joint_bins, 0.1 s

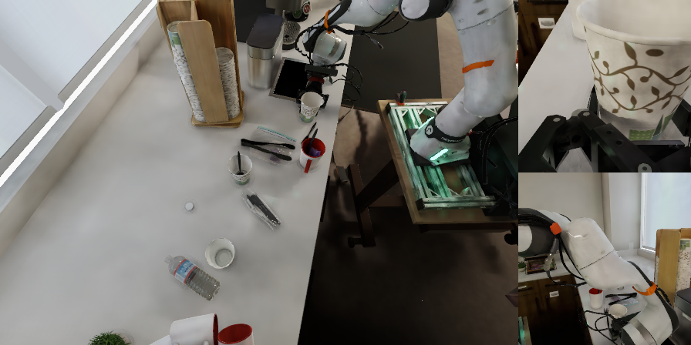R joints -43 49 -2 -104 57 94 22, 472 -174 29, 26 91 -32, 96 -27 -1, 68. Camera 695 539 857, 0 -45 -89, -100 1 0

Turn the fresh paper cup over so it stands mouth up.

128 128 128 128 128 128 128 196
